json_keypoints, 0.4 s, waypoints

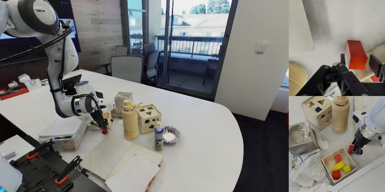R 516 79 62, 21 -1 -98, 11 99 2, 48. Camera 16 -546 658, 77 46 -45, 50 -86 -2
{"arm": {"points": [490.1, 79.9, 179.0, 511.6, 45.2, 61.2, 519.4, 112.6, 62.3]}}

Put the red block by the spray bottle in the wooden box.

{"arm": {"points": [491.1, 80.0, 175.9, 513.0, 45.3, 58.2, 520.6, 112.5, 59.2]}}
